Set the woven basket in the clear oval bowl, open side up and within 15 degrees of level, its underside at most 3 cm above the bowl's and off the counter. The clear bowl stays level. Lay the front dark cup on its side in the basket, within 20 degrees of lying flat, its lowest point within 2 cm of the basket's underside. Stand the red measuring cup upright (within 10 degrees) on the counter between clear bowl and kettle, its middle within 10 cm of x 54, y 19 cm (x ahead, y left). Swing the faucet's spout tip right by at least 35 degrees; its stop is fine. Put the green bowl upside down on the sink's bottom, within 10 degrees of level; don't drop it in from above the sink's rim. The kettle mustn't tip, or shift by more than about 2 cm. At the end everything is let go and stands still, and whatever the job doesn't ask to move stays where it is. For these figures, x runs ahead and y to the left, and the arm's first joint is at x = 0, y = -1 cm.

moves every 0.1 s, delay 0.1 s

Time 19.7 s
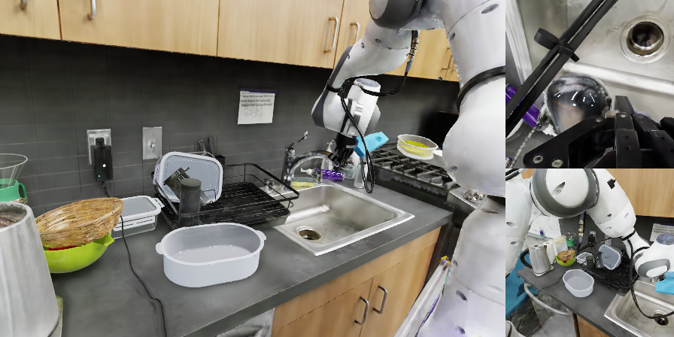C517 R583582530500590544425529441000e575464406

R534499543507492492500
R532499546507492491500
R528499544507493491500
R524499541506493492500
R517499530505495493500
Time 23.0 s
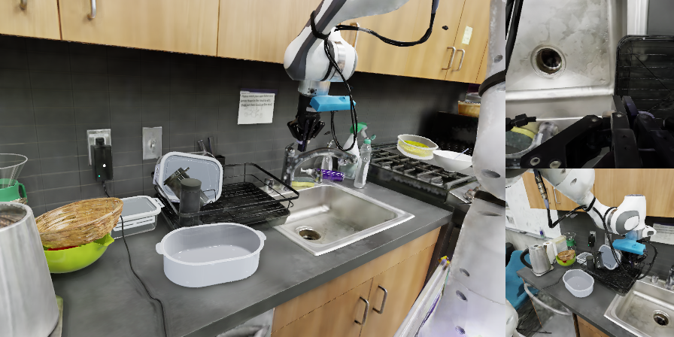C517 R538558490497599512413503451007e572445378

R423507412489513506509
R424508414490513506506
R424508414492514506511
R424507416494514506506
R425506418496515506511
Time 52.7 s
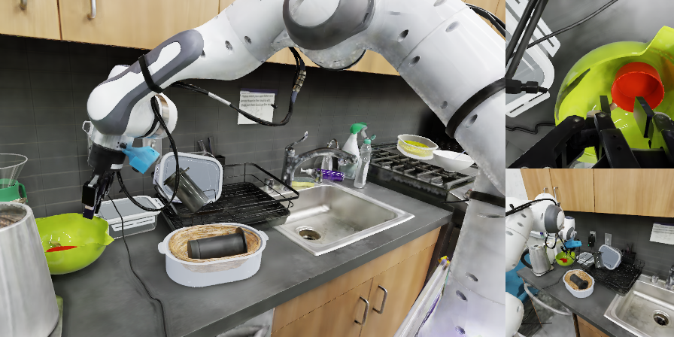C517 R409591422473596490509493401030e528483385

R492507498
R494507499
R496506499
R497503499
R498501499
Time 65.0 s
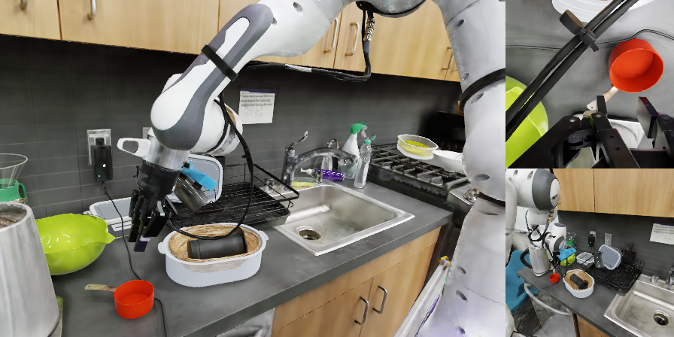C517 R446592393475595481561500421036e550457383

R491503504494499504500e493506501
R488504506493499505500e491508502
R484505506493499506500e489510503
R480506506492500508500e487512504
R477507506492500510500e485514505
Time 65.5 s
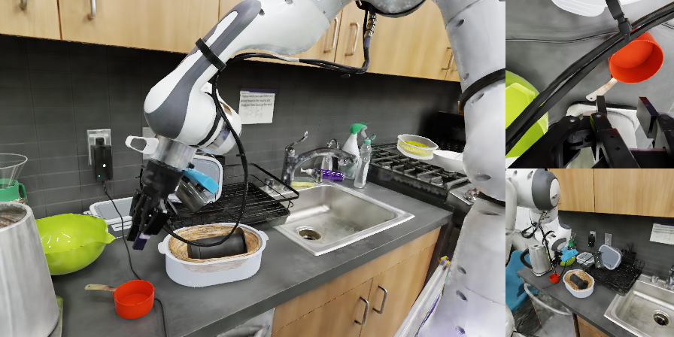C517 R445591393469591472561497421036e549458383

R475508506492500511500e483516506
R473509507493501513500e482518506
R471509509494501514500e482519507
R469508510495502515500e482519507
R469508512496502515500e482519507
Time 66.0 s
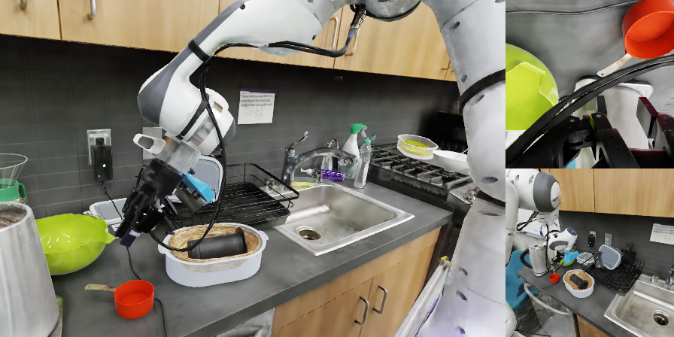C517 R438589394454581463561498420036e547460384

R469507513497503515500e482519506
R469507515498504515500e482519505
R470508516500505515500e482519505
R472509517501505514500e483519505
R475510517502505512500e484518505
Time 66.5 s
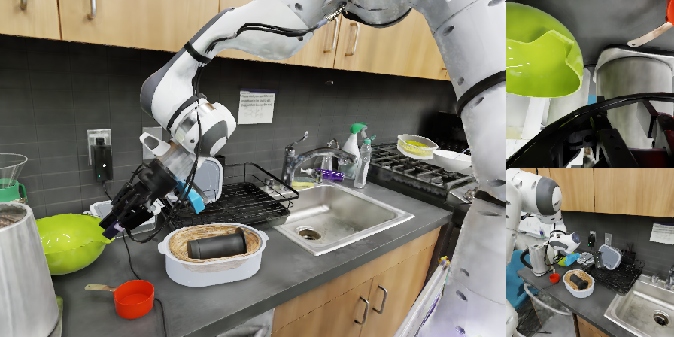C517 R428586396436567462556507417036e544462385

R478511517503504510500e485517504
R482512516503504507500e486516503
R486513514503504505500e487515503
R490515511502503502500e488513503
R494517508e489512502
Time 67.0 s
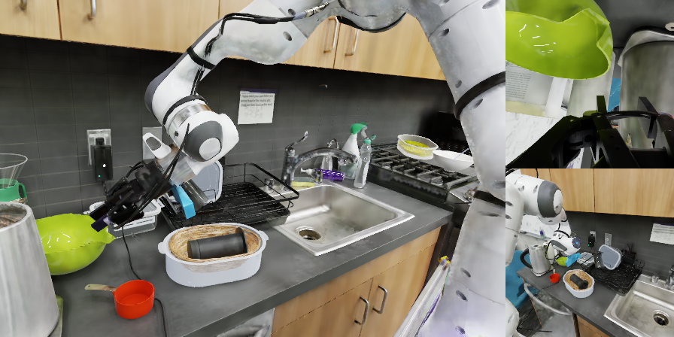C517 R422584400425557467550516415036e542465385

R496518507
R497518506
R498518506
R498518506
R499517505
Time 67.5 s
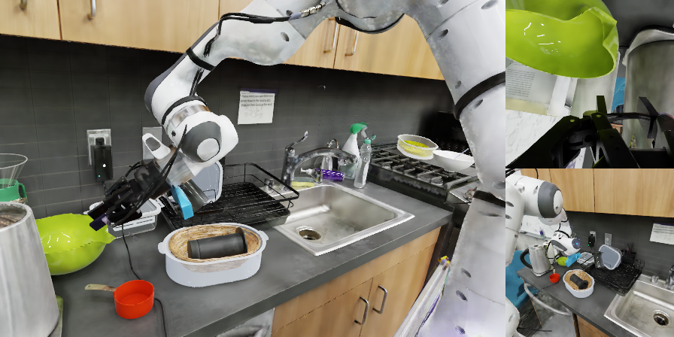C517 R421584401424557468549517414036e541465385

R498512503
R499507502
R499501502
R500498501
R501497501
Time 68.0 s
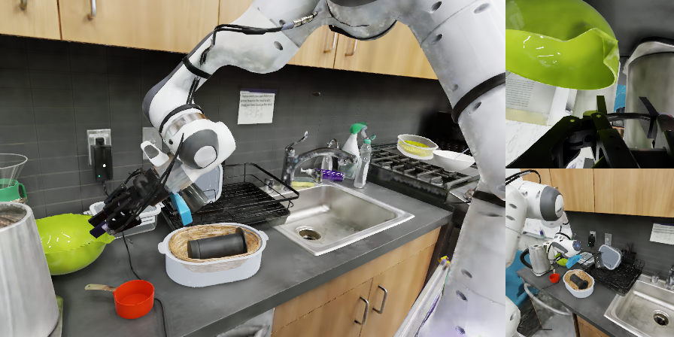C517 R420589401425558468549516414036e539468386

R502498500
R502499499
R503499499
R503499499
R503499499
R502499499
R502498499
R502498499
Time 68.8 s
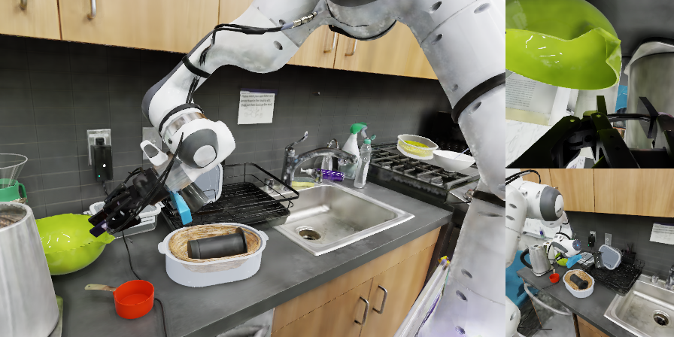C517 R420588402425558469549517414036e539468386

R494505494500498500500
R486513490500496500500
R478523487500495500500
R471532487500495500500
R469539490500497500500
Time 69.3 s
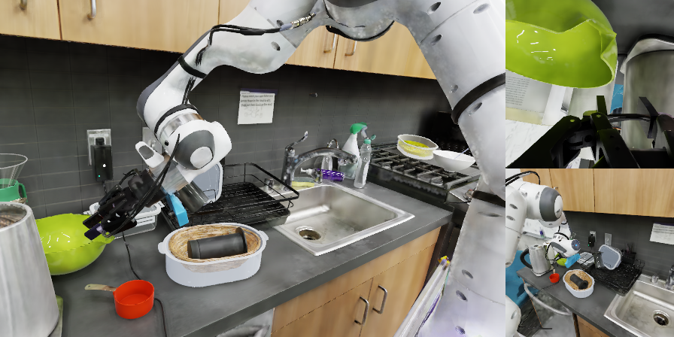C517 R418589398426558467551517416036e537470385

R470543494
R473540498
R476535501
R481525504
R485517506
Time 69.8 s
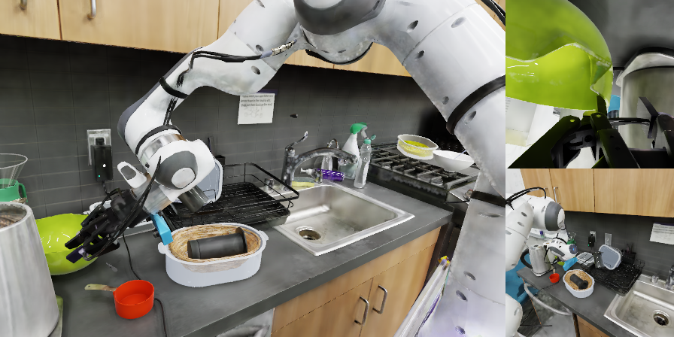C517 R411600394427559465553516417036e531479386

R489511506
R491508506
R493508505500499501490
R493509504500499501490
R495509503500499500466
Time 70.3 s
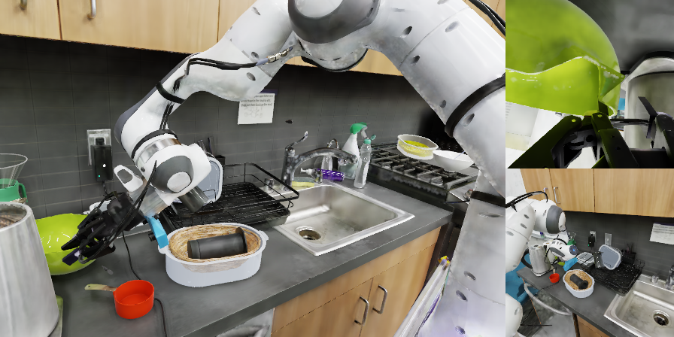C517 R408602394426558465553517417030e529482387

R496507502500499500474
R497504501500500500477
R499501500499500500487
R500499499499500500493
R501498499499500500493
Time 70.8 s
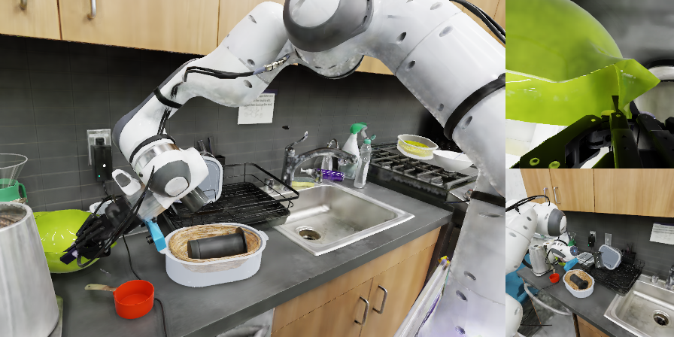C517 R407604395426558465553518417008e528485387

R501498499499500500493
R501498499
R501498499
R501498499
R501498499
R501499499
R501499499
R501499499
R501499499
R501499498
R501499498
R503482498
R504465499
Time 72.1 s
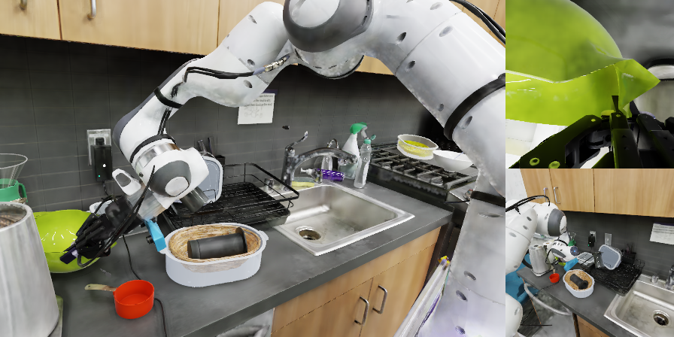C517 R407604395426558465553517417008e528484387

R506444499
R509427499
R517418499
R524416499500501499493
R543420500497504499493
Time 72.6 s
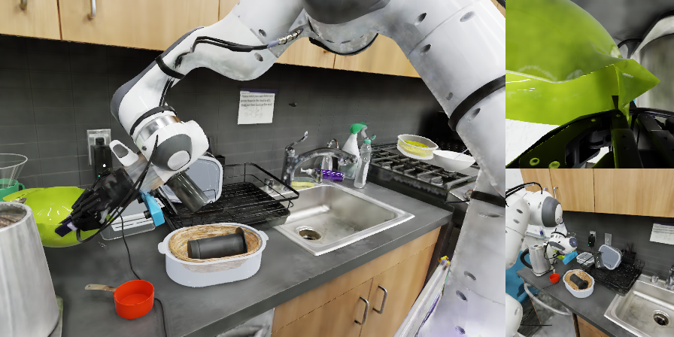C517 R406585396426557465552517416008e534473383

R558425501494507498493
R578429502491510498493
R590431502488513498493
R596432502486516498493
R599433502486517498493
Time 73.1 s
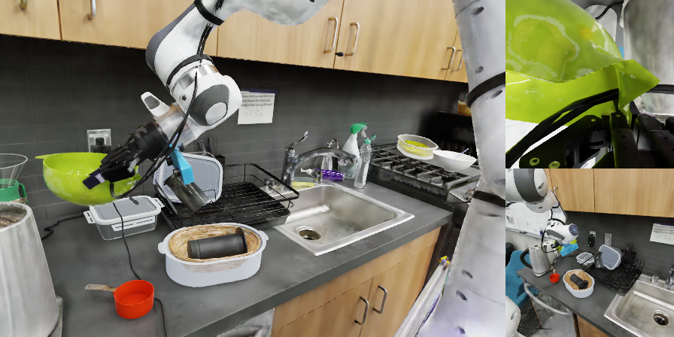C517 R424559398424555467543506410008e552452374

R597438507483518498493
R594444512481519498493
R589453521477521498493
R585461527475522497493
R581469533472523497493
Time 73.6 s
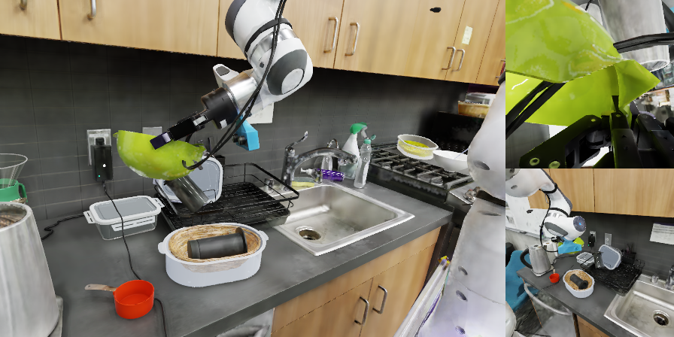C517 R455539405418550472520479404008e576438356

R577474537471523497493
R574476540470523497493
R572477542469524497493
R569478544469524498493
R568479545469524499493
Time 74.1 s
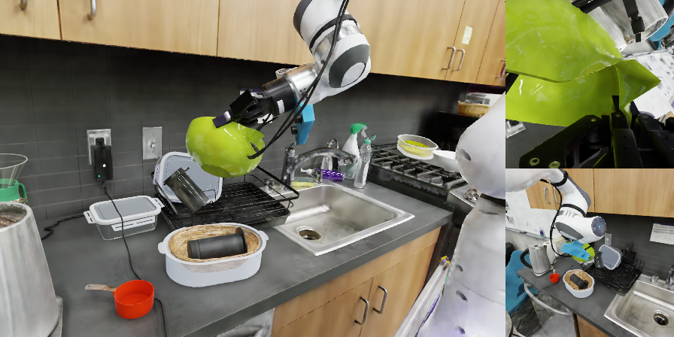C517 R483530421413544479490442419008e589436347

R565482548470524501493
R564485550470524502493
R561489554471524504493
R559492558471524505493
R556496564472525508493
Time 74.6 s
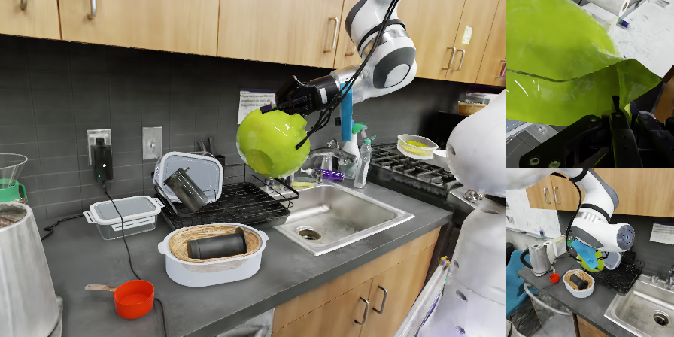C517 R508524439407535492471415456008e593436347

R554500570472525509493
R551504576473526512493
R549507581474527513493
R548510584475528514493
R548512585475528515493
